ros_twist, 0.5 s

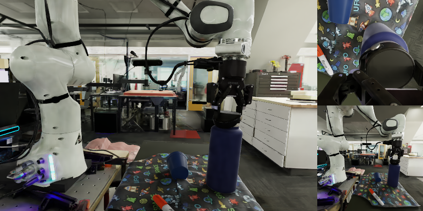R 513 5 224, -3 0 -100, 95 30 -3, 70. Camera 343 -540 318, -7 99 -12, 100 7 2

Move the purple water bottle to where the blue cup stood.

twist: {linear: {x: 0.000, y: 0.000, z: -0.001}, angular: {x: 0.00, y: 0.01, z: -0.01}}
gripper: {position: 0.030}
